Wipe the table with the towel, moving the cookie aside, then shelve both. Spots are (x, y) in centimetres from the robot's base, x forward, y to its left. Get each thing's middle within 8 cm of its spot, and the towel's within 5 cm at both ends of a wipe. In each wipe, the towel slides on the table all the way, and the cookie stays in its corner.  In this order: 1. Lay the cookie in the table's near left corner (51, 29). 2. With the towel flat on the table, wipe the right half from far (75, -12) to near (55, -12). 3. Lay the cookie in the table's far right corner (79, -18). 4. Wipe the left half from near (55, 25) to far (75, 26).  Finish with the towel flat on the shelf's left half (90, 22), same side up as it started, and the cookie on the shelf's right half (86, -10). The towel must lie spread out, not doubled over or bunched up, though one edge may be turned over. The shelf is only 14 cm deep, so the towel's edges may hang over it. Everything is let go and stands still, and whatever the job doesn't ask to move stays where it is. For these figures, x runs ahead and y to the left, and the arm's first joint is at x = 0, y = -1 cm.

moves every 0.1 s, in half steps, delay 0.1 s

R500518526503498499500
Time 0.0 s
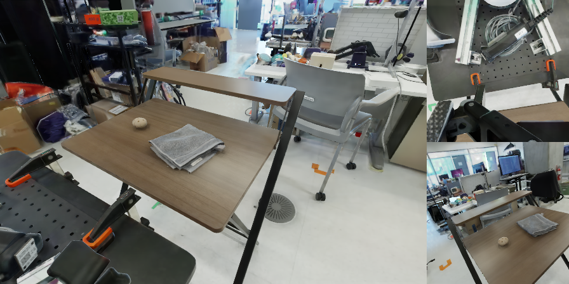C534 R431494310478595479422496562088e375405230

R499538552505496498500
R498568595509492495500
R493592626509490493500
R492606645509488493500
R490610653509490493500
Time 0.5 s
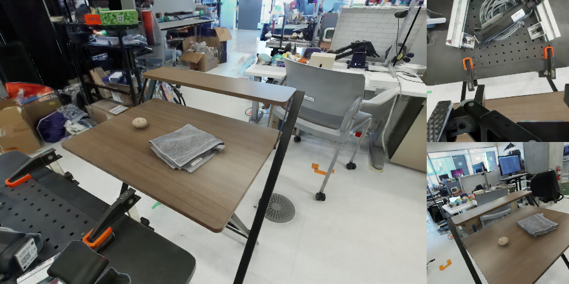C534 R431503321483597482419497558088e379403237

R493610656511490496500
R495606657511492496500
R498604660513492495500
R499604663513492495500
R496606664513492495500
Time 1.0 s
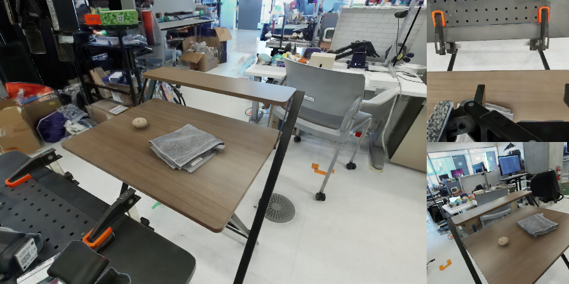C534 R430525350491599490413497550088e392401261

R498606665511492494500
R500608666511492494500
R503608665510490491500
R507610664511490490500
R506610666511490490500
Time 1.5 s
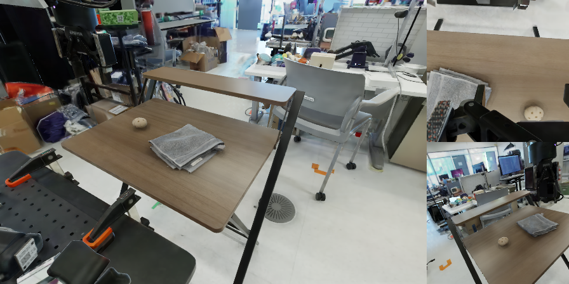C534 R429542374494600497410496544088e402408284

R506612666511490490500
R507612669513490490500
R507612669514488489500
R510612668514488489500
R512596647512492488500
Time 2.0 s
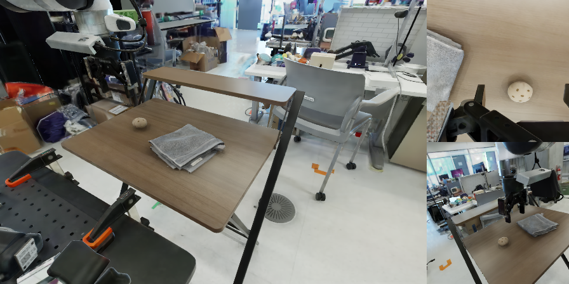C534 R427562401498600504407497537088e409423307

R514580628509494489500
R516550590507496490500
R516524559506498492500
R515506535503500493500
R515496522503500493500
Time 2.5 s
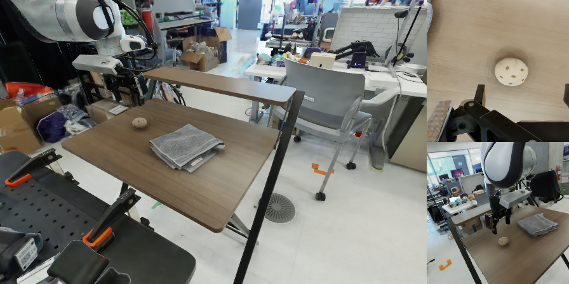C534 R427575417501600508405498533088e410438319

R513492515502502494500
R510494511502502494500
R507496509
R504498506
hold
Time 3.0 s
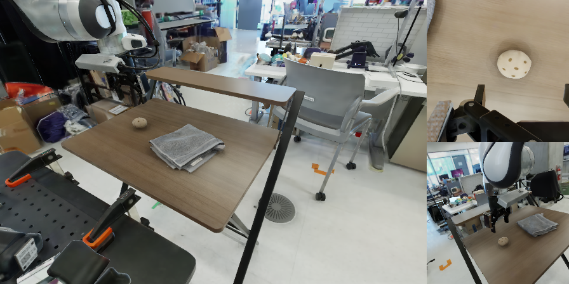C534 R429574419503600509406500533088e410439320

hold
hold
hold
hold
hold
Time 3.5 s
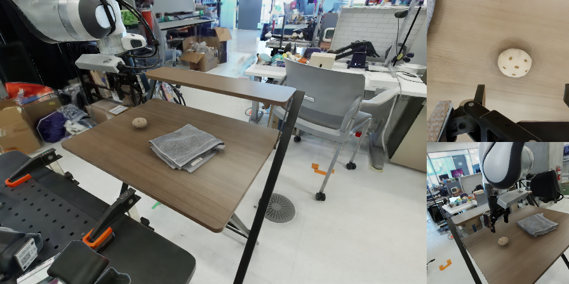C534 R429574420504599509406500533088e410440321

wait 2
R502526496
R502552494
R504582495
R505604498
R505596504
R504582511
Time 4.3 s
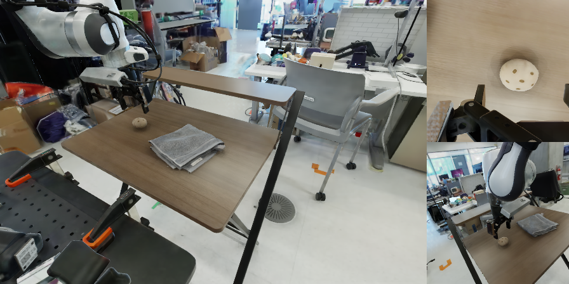C534 R429585418503600509406500533088e411445323

R503560514
R504546515
R503526512
R502512510
R501504507
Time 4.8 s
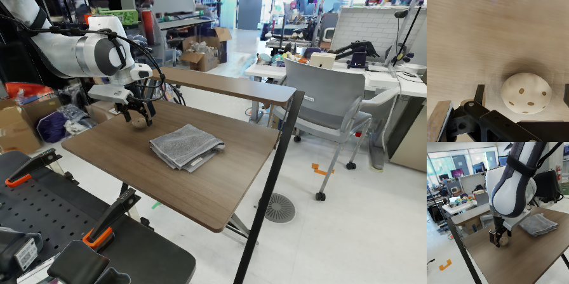C534 R430596419503600509406500533088e412454327

R502498505
R501498503501500498460
R500498500498500499460
R500500500498500499460
R499500497498500499460
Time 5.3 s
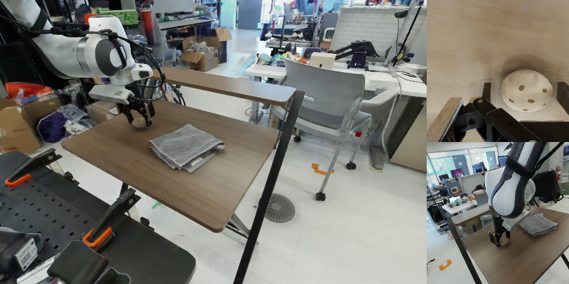C534 R430596420504599510406500533066e411455327

R501500498498500499460
R500502496498500499460
R499502497499500502460
R499502497499500502460
R499500497499500502460
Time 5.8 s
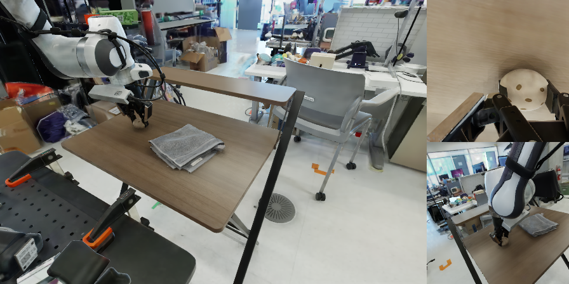C534 R430596420504599510406501533044e411455327

R501500498499500502460
hold
hold
hold
hold
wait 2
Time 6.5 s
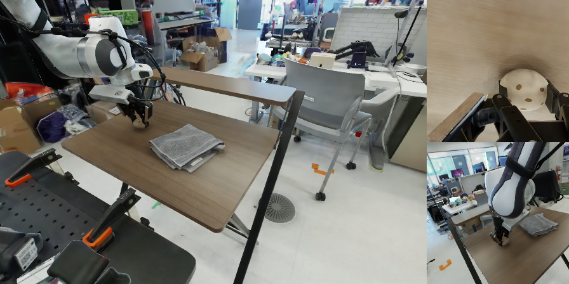C534 R430596420504599509406501533044e411455327

hold
hold
hold
hold
hold
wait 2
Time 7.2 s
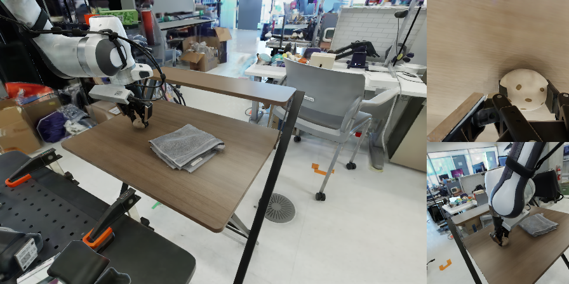C534 R430596420503600509406500533044e412454327

R493470495500496500490
R488442493
R467410481500492500490
R448386464498490499490
R414402437498488499490
